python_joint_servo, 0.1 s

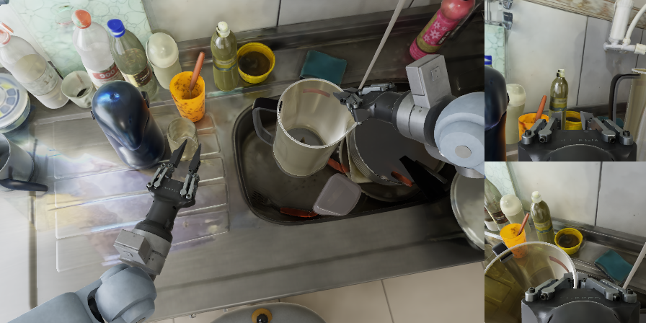R joints -86 -31 68 114 136 -37 21, 540 -186 410, 62 32 -72, 39 -92 -7, 6. L joints 123 18 -70 -138 -85 -20 -34, 496 105 360, 88 -46 -11, -45 -89 9, 29. Camera 195 53 1112, 32 -5 -95, -16 -99 0
right.servo_j([-1.502, -0.541, 1.195, 1.986, 2.375, -0.653, 0.365])
right.gripper.move(0.006)
left.servo_j([2.152, 0.308, -1.227, -2.402, -1.478, -0.355, -0.600])
left.gripper.move(0.029)

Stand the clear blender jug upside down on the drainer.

right.servo_j([-1.428, -0.581, 1.149, 2.001, 2.474, -0.615, 0.431])
right.gripper.move(0.000)
left.servo_j([2.265, 0.491, -1.259, -2.365, -1.415, -0.496, -0.734])
left.gripper.move(0.028)
